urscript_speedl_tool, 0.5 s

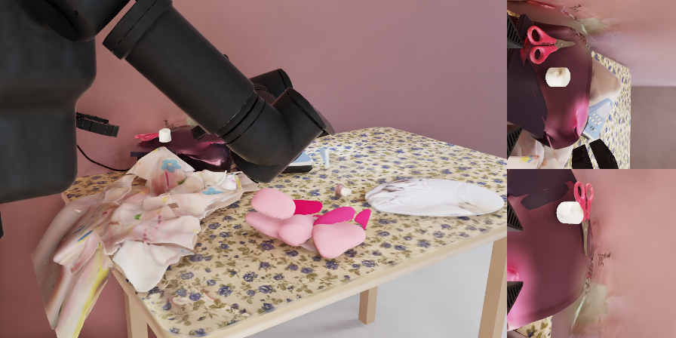R -114 310 1223, -43 46 78, 83 -14 53, 48. L -348 295 1204, 77 37 52, 56 1 -83, 72. Camera 455, 0 32 95, 100 0 0

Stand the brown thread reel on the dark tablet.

speedl(in_tool([-0.136, 0.186, -0.127, 0.04, -0.42, -0.26]), a=5) # right
rq_move(140) # right
speedl(in_tool([0.000, 0.000, 0.000, 0.00, 0.00, 0.00]), a=5) # left
rq_move(81) # left
